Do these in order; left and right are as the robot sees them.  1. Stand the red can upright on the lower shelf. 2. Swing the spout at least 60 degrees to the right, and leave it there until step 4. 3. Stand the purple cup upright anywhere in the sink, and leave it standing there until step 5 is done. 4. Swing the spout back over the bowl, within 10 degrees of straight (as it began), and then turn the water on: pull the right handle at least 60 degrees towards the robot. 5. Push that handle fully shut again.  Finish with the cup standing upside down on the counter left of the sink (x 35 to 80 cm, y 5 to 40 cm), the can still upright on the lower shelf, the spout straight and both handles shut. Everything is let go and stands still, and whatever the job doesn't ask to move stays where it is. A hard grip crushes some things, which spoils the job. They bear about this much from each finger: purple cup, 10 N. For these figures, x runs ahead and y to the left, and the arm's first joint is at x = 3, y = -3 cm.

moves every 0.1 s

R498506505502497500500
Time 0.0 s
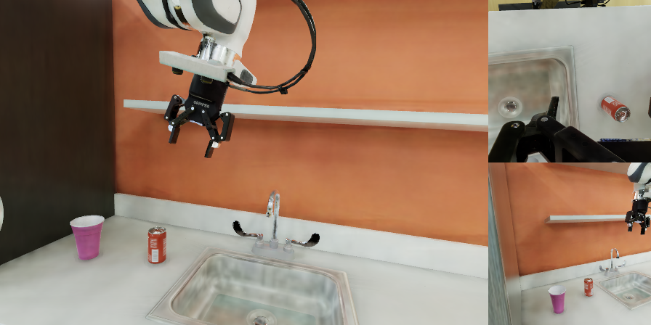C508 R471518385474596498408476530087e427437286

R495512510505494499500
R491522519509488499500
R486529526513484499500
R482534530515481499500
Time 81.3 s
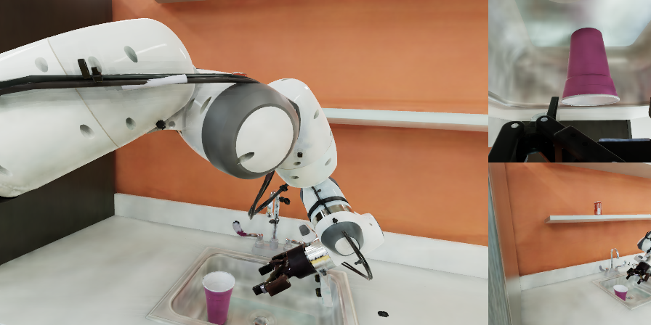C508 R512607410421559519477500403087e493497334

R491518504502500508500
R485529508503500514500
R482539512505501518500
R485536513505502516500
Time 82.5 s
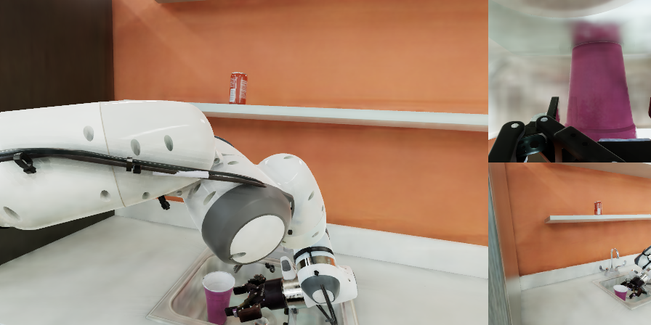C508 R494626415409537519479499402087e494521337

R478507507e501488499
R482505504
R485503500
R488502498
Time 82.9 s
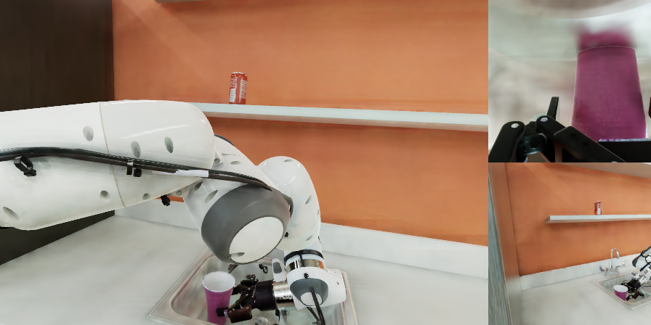C508 R488629418409536521478500403087e494521337

R489501498
R490500498
R490500499
R490500499
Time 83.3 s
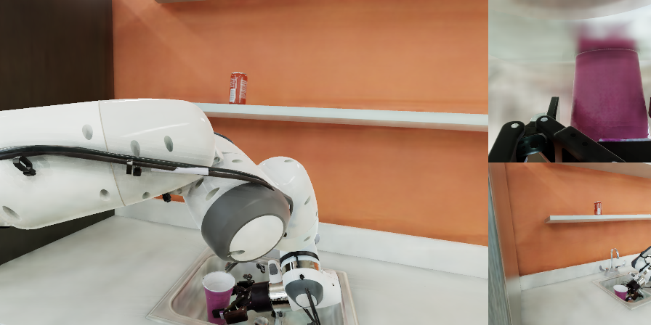C508 R485630418409536521478500403087e494520337

R493499498e503488494
R495498498e503489494
R497497497
R499498496
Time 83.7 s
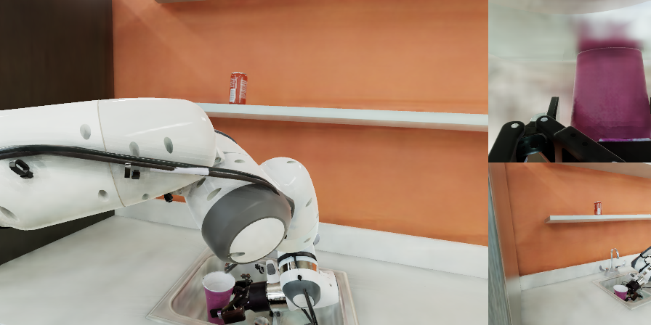C508 R484630418409536521477501403087e495520336

R499499496
R498499497
R498498497
R498498498
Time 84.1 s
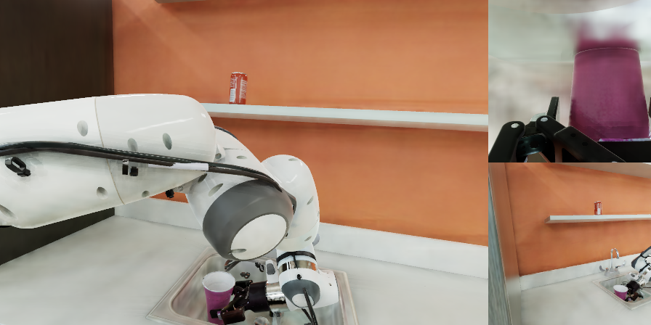C508 R484630418410537522477501403087e495518336

R499498498
hold
hold
hold
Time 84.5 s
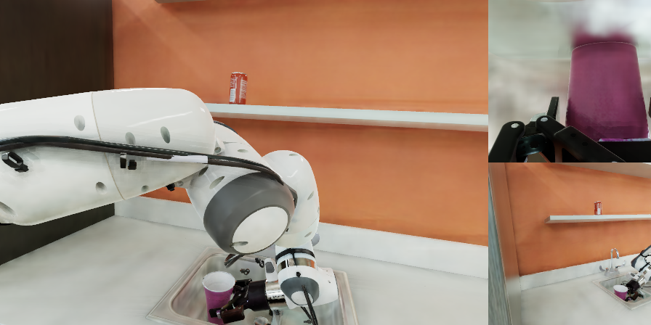C508 R484629417410538521477500403087e495517336

hold
R501502501
R500502501
R500502501
R500502501
R500502501
R500502501
R500502501
R500502501
R500502501
R500502501
R500501501
R501501502
R501501502
R501501502
hold
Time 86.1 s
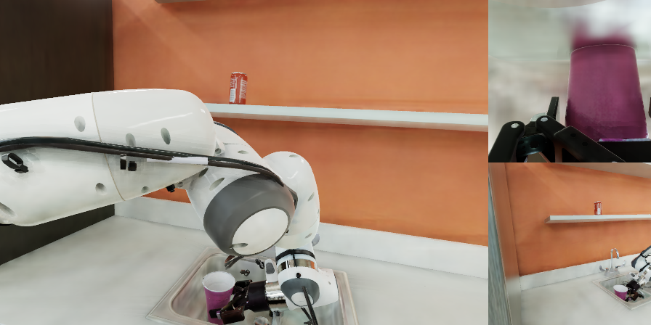C508 R484629417410538521477500403087e495517336

R500500501500500500487
R500500501500499500487
R500500500500500500490
hold
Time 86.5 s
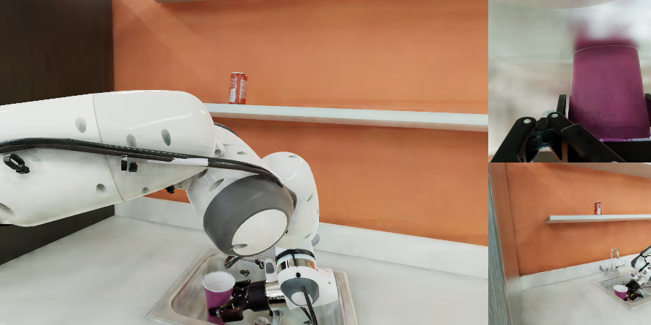C508 R484630417410538521477500403074e495517336

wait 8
R500487500
R500475500
R499459500
R498444499
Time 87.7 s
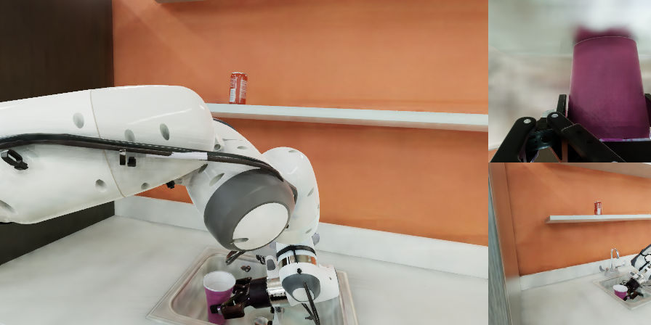C508 R485626418410539521477500403074e495514335

R497428498
R496418496
R494413494
R493413492
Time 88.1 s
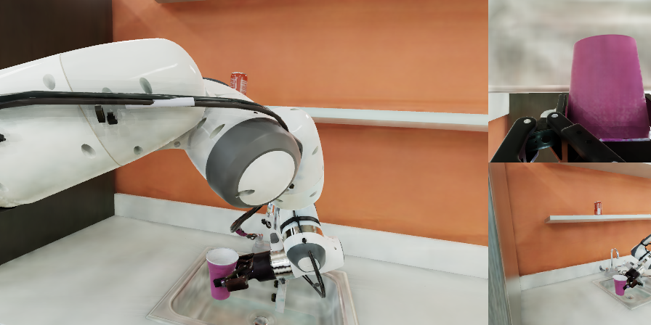C508 R486609419410539521478500402074e495502333

R492423491
R491432491
R490454492480510507500
R490472493460518512500
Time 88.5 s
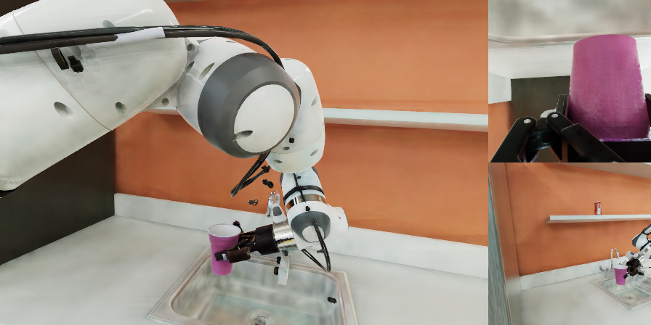C508 R486589419410539520474490404074e492487330

R491486494445525515500
R492493495437528516500
R493495497434528517500
R494493498433528517500
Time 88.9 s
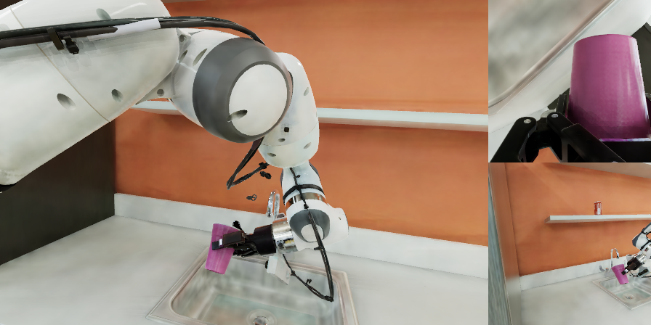C508 R485588417410538521459439432074e490485332

R495491499433529516500
R497491500432529516500
R498490500432529516500
R497490499432529517500
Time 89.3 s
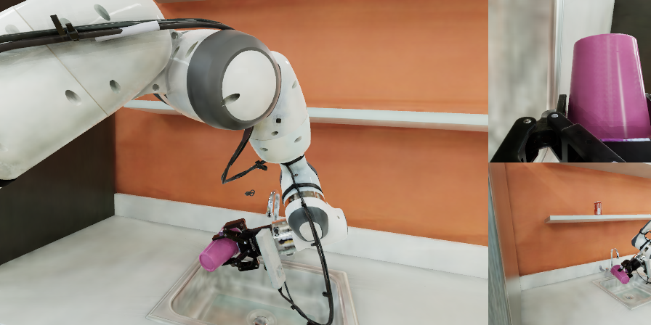C508 R484588417410538520464407511074e486484337

R497491500432529517500
R498492500432530517500
R498492500432530516500
R498492500432530516500
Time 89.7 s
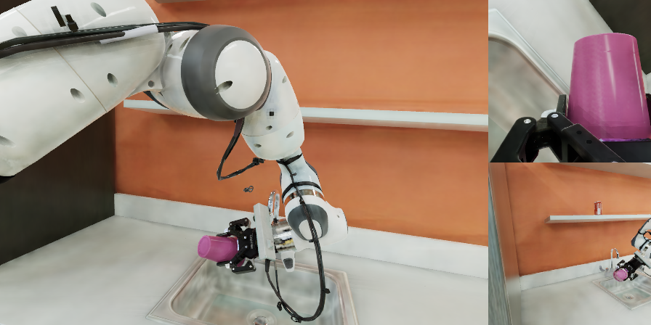C508 R484588417410538520490436576074e483483340

R497491500432530517500
R497491500432530517500
R497492500452522513500
R497492500472513508500
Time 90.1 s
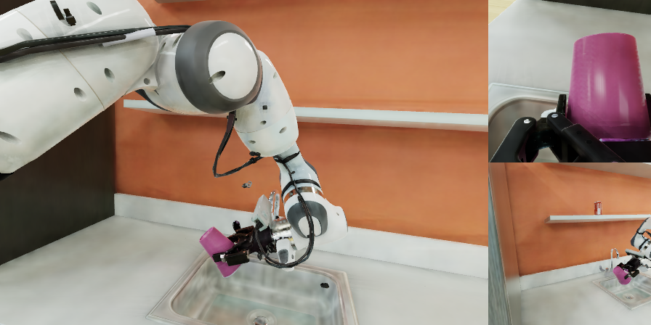C508 R484587417410538520516488598074e481482343

R497493500487507504500
R497493500494504503500
R498492500497503502500
R497492500498503502500
